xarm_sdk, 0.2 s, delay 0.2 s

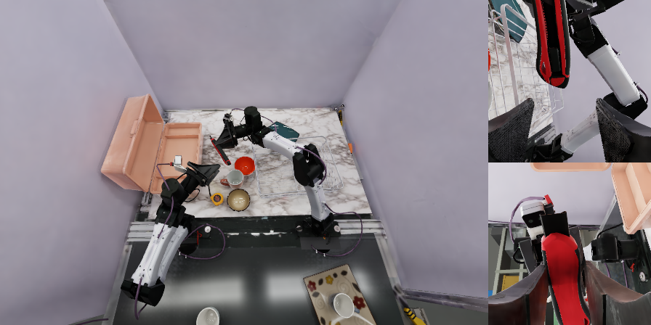R 318 155 257, -27 96 -6, 7 -4 -100, 33. L 196 160 259, 82 -58 0, -14 -19 97, 63. Camera -167 41 950, 49 0 -87, -1 -100 0
right.set_servo_cartesian([317.5, 154.5, 257.0, -93.2, -3.2, 15.6])
right.set_gripper_position(314)
left.set_servo_cartesian([196.4, 159.8, 258.9, 89.7, -13.8, 54.8])
left.set_gripper_position(591)

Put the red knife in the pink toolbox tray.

right.set_servo_cartesian([316.3, 152.6, 266.0, -93.2, -3.7, 15.2])
right.set_gripper_position(0)
left.set_servo_cartesian([196.5, 159.8, 258.8, 89.7, -13.8, 54.8])
left.set_gripper_position(598)
